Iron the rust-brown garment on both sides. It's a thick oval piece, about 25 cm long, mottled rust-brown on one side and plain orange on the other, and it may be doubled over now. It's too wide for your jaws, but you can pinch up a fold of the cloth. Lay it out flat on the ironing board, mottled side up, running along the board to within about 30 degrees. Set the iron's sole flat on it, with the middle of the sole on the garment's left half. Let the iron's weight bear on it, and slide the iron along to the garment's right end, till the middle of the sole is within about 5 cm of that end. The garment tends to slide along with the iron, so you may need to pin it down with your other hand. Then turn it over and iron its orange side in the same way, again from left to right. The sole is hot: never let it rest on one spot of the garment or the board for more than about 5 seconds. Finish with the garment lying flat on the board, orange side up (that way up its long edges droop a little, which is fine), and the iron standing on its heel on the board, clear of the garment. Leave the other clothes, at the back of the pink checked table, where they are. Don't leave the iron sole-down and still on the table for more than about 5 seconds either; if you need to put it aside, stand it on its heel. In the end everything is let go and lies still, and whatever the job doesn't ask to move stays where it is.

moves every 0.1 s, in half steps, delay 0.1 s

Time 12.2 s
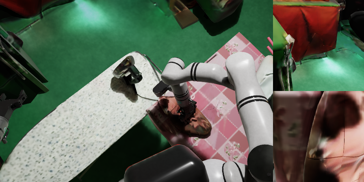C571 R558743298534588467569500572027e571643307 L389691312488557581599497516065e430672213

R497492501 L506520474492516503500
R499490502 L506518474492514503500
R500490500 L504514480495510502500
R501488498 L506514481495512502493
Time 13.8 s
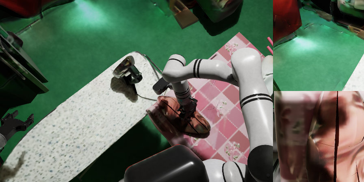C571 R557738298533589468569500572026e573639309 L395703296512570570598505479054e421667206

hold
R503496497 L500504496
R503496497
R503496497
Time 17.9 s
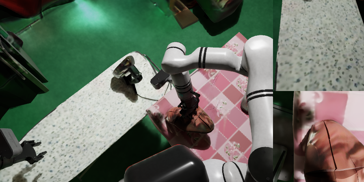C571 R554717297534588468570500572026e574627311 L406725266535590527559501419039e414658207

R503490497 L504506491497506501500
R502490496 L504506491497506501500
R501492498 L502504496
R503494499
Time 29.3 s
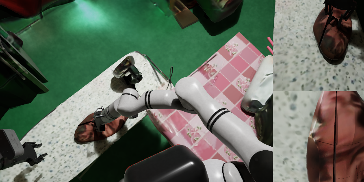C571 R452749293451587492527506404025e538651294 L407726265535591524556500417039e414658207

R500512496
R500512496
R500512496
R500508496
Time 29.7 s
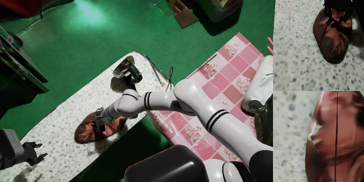C571 R452750293451587492527506404025e538653293 L407726265535591524556500417039e414658207

R502506496
R502504496
R502504496
R502504496
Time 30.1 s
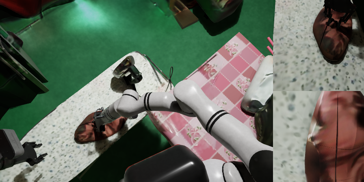C571 R452751293451587492527506404025e538653292 L407726265535591524556500417039e414658207

R502504496
R501502498
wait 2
R501502498500502500520
R501502498500502500520
R500500500502498501517
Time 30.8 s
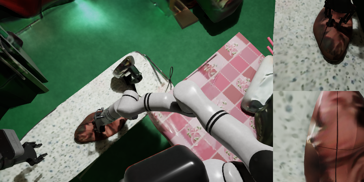C571 R452751293451587492526506404033e538653292 L407726265535591524556500417039e414658207

R499498502502500501505
hold
hold
hold
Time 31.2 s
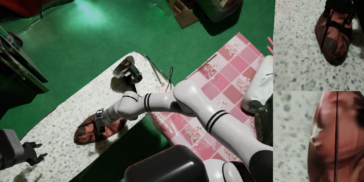C571 R452751292451587492526506404043e538653292 L407726265535591524556500417039e414658207

R503488503
R507478503
R508470506
R504480506
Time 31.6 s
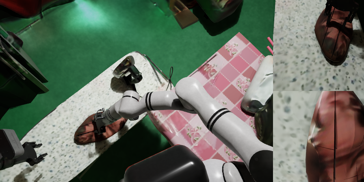C571 R453749292451587492526506404044e539651295 L407726265535591524556500417039e414658207

R506480507
R509476499
R510470502
R511470505
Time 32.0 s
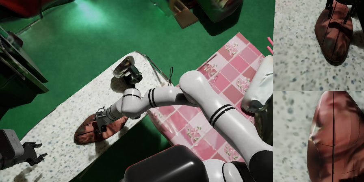C571 R455744292451587492526506404044e542648298 L407726265535591524556500417039e414658207

R507480505
R507482503500500500509
R512478496500500500509
R515474500500500500506
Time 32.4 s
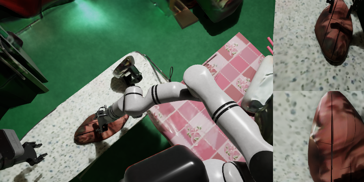C571 R456740292451587492526506404049e544644301 L407726265535591524556500417039e414658207

R514472502
R513472501
R508482501e517504505
R508482501503500499506e520508504
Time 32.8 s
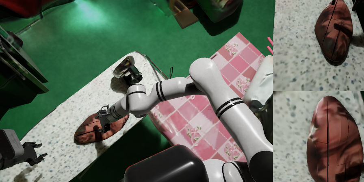C571 R459735292451587492526506404052e547640304 L407726265535591524556500417039e414658207

R514480497500500500506
R514474493
R514472502
R513470499
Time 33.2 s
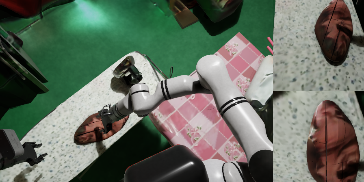C571 R462730291451587492527506404057e551640306 L407726265535591524556500417039e414658207

R507480503
R501492503e509514499
R498496499e504518495
R500502494
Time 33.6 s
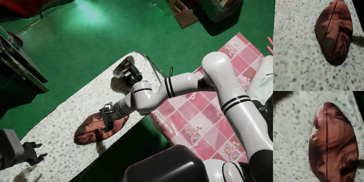C571 R463728292451587493527507404057e553639306 L407726265535591524556500417039e414658207

R498500495
R497498497
hold
hold
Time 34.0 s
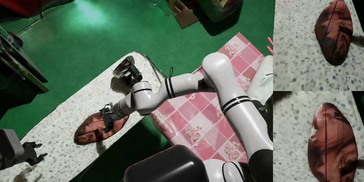C571 R463728292451587492526506404057e553640306 L407726265535591524556500417039e414658207

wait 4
Re498500499
R501500498502498501500e500502500
R502500496502494501500e504506500
R502502496503492503500e507508499
R502502496505490504500e512512498
R504502495507486505500e516514498
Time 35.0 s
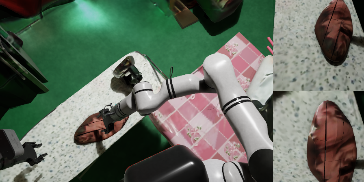C571 R463728291450586491531508405057e555641306 L407726265535591524556500417039e414658207

R504502495506484507500e519516497
R505502493508482508500e521520496
R503500493509482510500e524522495
R503500493511480511500e526522494
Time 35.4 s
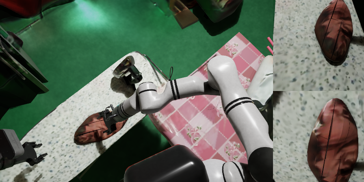C571 R464728289447584489542515411057e558645305 L407726265535591524556500417039e414658207

R505500493511478511500e527524492
R504496495512478512500e530526491
R506496496514478512500e532528490
R507496499518476514500e536528487
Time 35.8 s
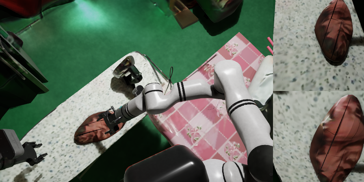C571 R465727288442580488554527421057e564650304 L407726265535591524556500417039e414658207

R506496502520478515500e537528485
R505494504522478516500e537530483
R507492505523476516500e539530479
R509490510523478516500e542530477
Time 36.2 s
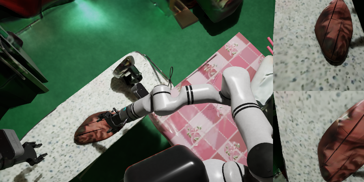C571 R466726289435575489565547440057e572656300 L407726265535591524556500417039e414658207

R512490514526480515500e541528474
R513490516530480517500e542528472
R514488519532480516500e541526469
R516488524533482514500e540526467
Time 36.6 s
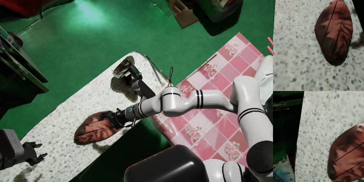C571 R468724291429570493566564460057e579661296 L407726265535591524556500417039e414658207

R519488527536484513500e539524464
R523488529537486511500e540524462
R525488532537486509500e539522460
R528488536540486508500e537520459
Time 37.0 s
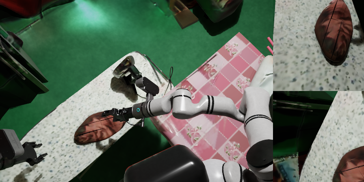C571 R472721297423564501563576488057e587666288 L407726265535591524556500417039e414658207

R530490537541488506500e536518456
R534488538542490504500e534516456
R538490540541490500500e532514455
R540490539542492498500e530512454
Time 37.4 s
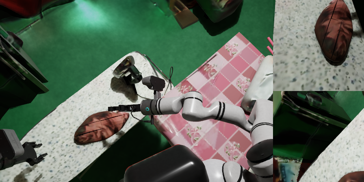C571 R478719305420559512560578519057e595669280 L407726265535591524556500417039e414658207

R545492538541492495500e529510451
R547492539542494494500e526508453
R549492538540494493500e526506453
R549494534539494490500e524504454
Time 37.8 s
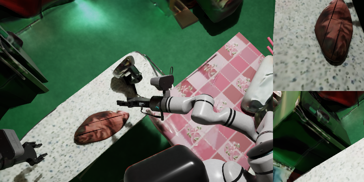C571 R487717313421556525561565546057e600671270 L407726265535591524556500417039e414658207

R550494536537496489500e521504455
R550494532538496488500e519502456
R552494531534496486500e518500458
R551494528532496485500e514500460
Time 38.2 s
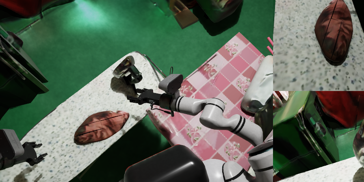C571 R497715319425554537563544564057e604672262 L407726265535591524556500417039e414658207

R549496527530498486500e514498462
R545496521528498486500e511498463
R543494520526498485500e509498467
R541494517521498485500e508498471
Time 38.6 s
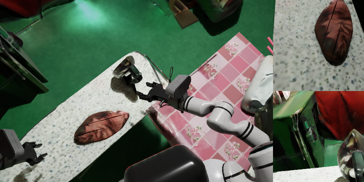C571 R507714324429553546565522573057e607672254 L407726265535591524556500417039e414658207

R537496515519498486500e506496474
R532498511516498487500e505496478
R527498509515500491500e506496481
R520496509512500492500e504498484
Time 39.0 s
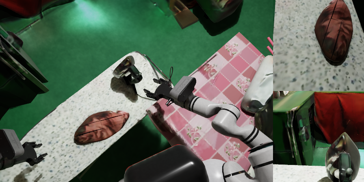C571 R514713328434553553565505576057e608671249 L407726265535591524556500417039e414658207

R516498504508498492500e502498490
R509498504504498495500e500500494
Re502500496
hold
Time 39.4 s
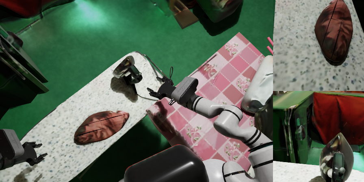C571 R516713328435553555564500577057e608671248 L407726265535591524556500417039e414658207

hold
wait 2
L525510513500504500500
L549518527500510500500
L564524538500512500500
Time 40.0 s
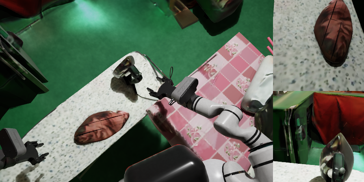C571 R516713328435553554564500577057e608671247 L410728266535591523555500416039e415659208

L539514525500508500500
L539516525500508500500
L548520531500510500500
L564524538501514498500
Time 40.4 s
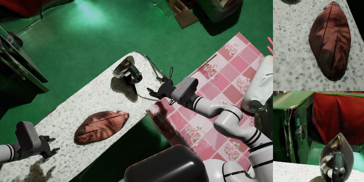C571 R516713328435553554564500577057e608671247 L419732272537591520549499413039e418663212

L541514526500508500500
L541514526500506500500
L548520531502510501500
L564524538502514501500
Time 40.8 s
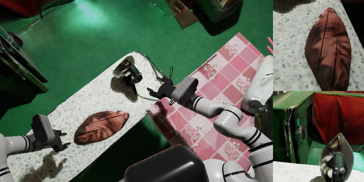C571 R516713328435553555564500577057e608671247 L429735277538591518544499410039e422665217

L539516525500508500500
L541514526500508500500
L548520531500510500500
L566522539501512498500
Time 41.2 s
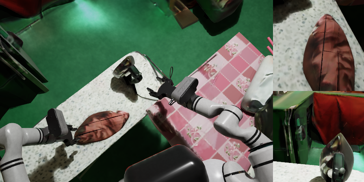C571 R516713328435553555564500577057e608671247 L438739283539591515537499407039e426667222

L539514525502508501500
L540518523502508501500
L547528528500508500500
L554528531500510500500
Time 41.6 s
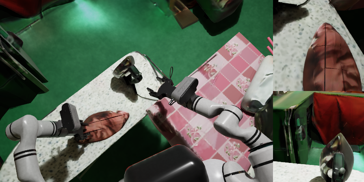C571 R516713328435553554564500577057e608671247 L447743288540591513532500405039e430667227

L533532520502506501500
L517540511
L506544502
L504538502500498500500
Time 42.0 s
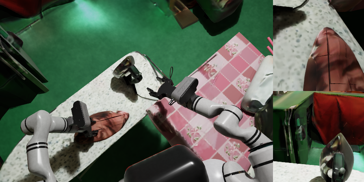C571 R516713328435553554564500577057e608671247 L453751292541591512528500404039e435668231

L492522494500480500500
L481512488499466502500
L473510478499462502500
L467510475497462501500
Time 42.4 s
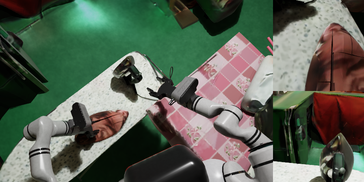C571 R516713328435553554564500577057e608671247 L453753292539590519543501410038e436671226

L466510473497462501500e496520438
L468510473497462503500e498518438
L475510477497478503500
L476510479498480504500
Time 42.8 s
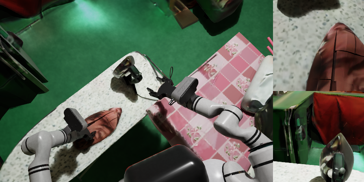C571 R516713328435553554564500577057e608671247 L448753289533590529565500424038e436676215

L475508481497476503500
L476510479497476503500
L483510484497486503500e492500477
L485508485497488501500e489498476
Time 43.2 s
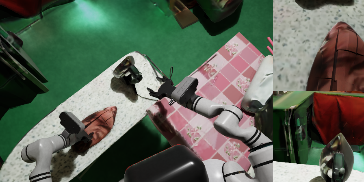C571 R516713328435553554564500577057e608671247 L445753287529590533575500434038e438678210

L479506483497484501500
L478508480497478503500
L479508483498480504500
L486508486498490504500e497500481
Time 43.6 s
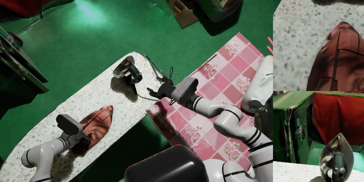C571 R516713328435553554564500577057e608671247 L443753286525590536582500443038e438678206

L490508487e490496492
L491508490
L491508490
L491508490
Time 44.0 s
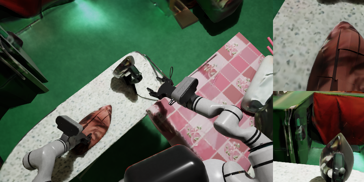C571 R516713328435553554564500577057e608671247 L443753286523590537584501446038e438678204

L491508490
L491508490
L493506491
L493506491
L493506491
L493506491
L493506491
L493506491
L488504488497486501500
L481502488497472501500
L480490485497472501500
L483478484497478501500
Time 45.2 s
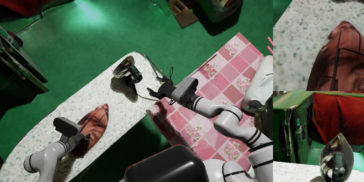C571 R516713328435553554564500577057e608671247 L441753284519590539590500456038e439679202

L490458487500490500500e478490480
L497440492e464484483
L486440466502498501494
L481448442503496499494
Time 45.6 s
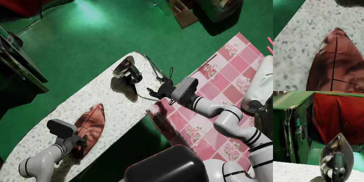C571 R516713328435553554564500577057e608671247 L439744281516590540593500463038e437678197

L479470426503494497493
L478484428504492500500
L482490434503492499500
L483488437503492497495
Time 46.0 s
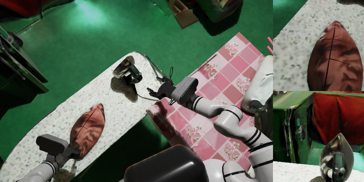C571 R516713328435553554564500577057e608671247 L435738268514589542594501467031e438676184

L481486436505492498500
L482488438505494498500
L489492463
L491492470503496499500
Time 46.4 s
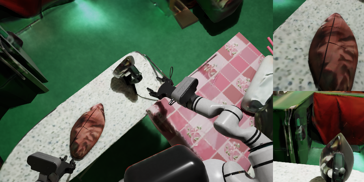C571 R516713328435553554564500577057e608671247 L431736256514588545596500471026e442672172

L494490474
L491494470503496499500
L493492480
L494494482
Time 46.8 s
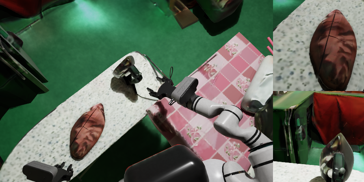C571 R516713328435553554564500577057e608671247 L430735250513587547596500472026e444670167

L496494488503498499500
L496494488
L496494490
L496494490502498501500
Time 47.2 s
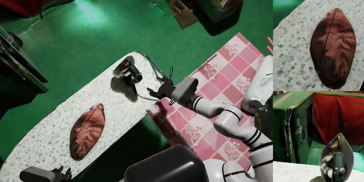C571 R516713328435553554564500577057e608671247 L429735247513587547596500473026e446669164

L497494492
L499496497
L499496502
L501496503
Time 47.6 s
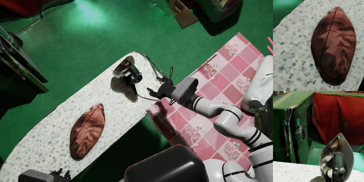C571 R516713328435553554564500577057e608671247 L428734245513587548597500474026e447668162

L501496503
L500496504
L500496504
L500498504
L499498502
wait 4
R491508505500504500500
R485514511500508500500
R478520510499510502500
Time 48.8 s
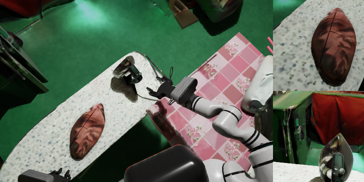C571 R516714329436553556566499575057e606673247 L428734245513587548597500474026e447668162

R476518511499510502500
R476518510499508502500
R478518512499508502500
R481514509500508500500
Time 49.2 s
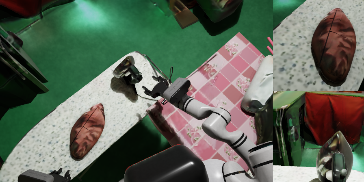C571 R512718332440553560570500571057e597678244 L428734245513587548597500474026e447668162

R480512511499506502500
R479514513499506502500
R480516516
R479512515499506502500
